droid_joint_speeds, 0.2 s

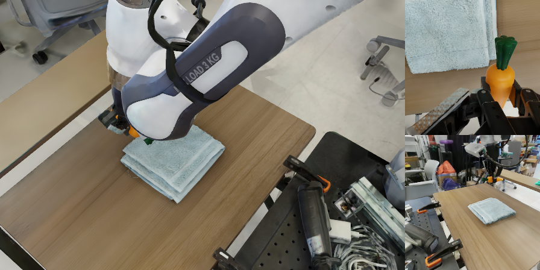R joints -3 24 11 -120 -10 156 19, 632 89 142, 21 4 -98, 9 99 6, 27. Camera 211 359 780, 38 -44 -81, -76 -65 0

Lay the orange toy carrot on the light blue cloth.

[-0.13, 0.18, -0.02, -0.26, -0.07, 0.43, -0.33, 1.00]
